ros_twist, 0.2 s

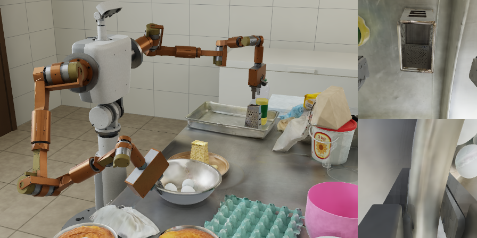R 407 -422 77, 23 49 -84, 34 77 54, 11. L 590 439 218, 0 0 -100, -12 -99 0, 67. Camera 940 -1676 850, -32 88 -34, 94 35 0

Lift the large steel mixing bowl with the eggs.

right_twist: {linear: {x: 0.001, y: 0.003, z: -0.001}, angular: {x: 0.00, y: -0.01, z: 0.00}}
right_gripper: {position: 0.000}
left_twist: {linear: {x: -0.003, y: -0.011, z: 0.000}, angular: {x: -0.01, y: 0.01, z: 0.03}}
left_gripper: {position: 0.065}
